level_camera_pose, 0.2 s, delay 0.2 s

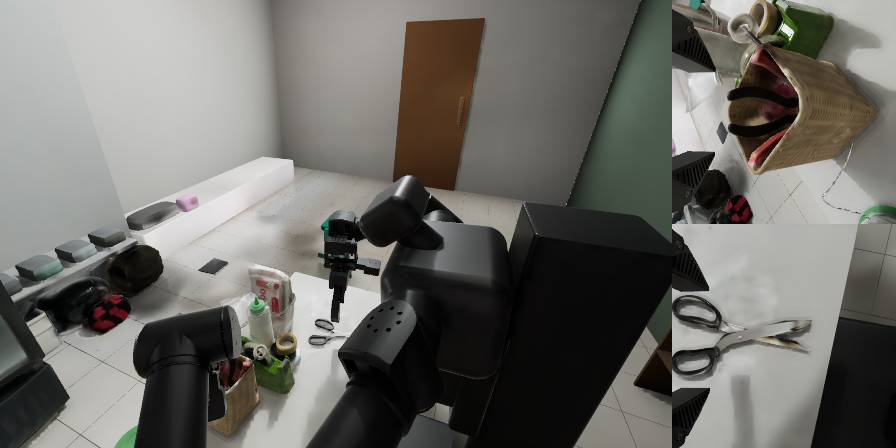R 6 732 795, -4 100 -1, -17 -1 -99, 89. L -292 611 525, -21 72 66, -95 0 -30, 75. Camera 836, 0 45 89, 100 0 0
R501683449496600499483499401089 L427653381479572566405500470075

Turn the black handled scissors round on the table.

R501685449500600500482500402089 L427653381479572566405500470076
